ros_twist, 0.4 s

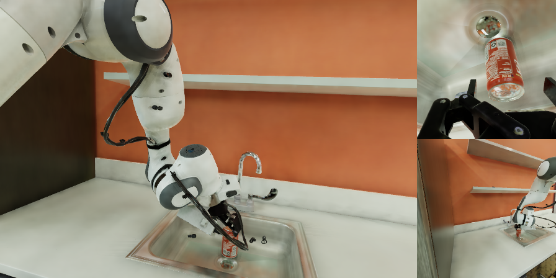R 620 -235 107, 47 -21 -86, 42 91 1, 84. Camera -78 -356 519, 95 27 -15, 28 -96 5

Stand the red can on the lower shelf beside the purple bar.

twist: {linear: {x: 0.035, y: -0.014, z: -0.044}, angular: {x: 0.00, y: 0.00, z: 0.00}}
gripper: {position: 0.083}
